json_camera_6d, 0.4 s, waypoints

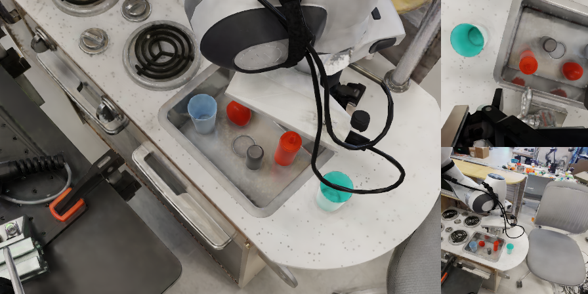R 103 -52 741, 0 37 93, -88 -44 17, 87. Camera 810, 0 -37 -93
{"arm": {"position": [0.103, -0.052, 0.741], "rotation": [-0.477, 0.816, -0.327, -0.879, -0.444, 0.175], "gripper": 0.087}}

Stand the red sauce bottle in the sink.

{"arm": {"position": [0.107, -0.052, 0.744], "rotation": [-0.477, 0.817, -0.324, -0.879, -0.442, 0.178], "gripper": 0.088}}
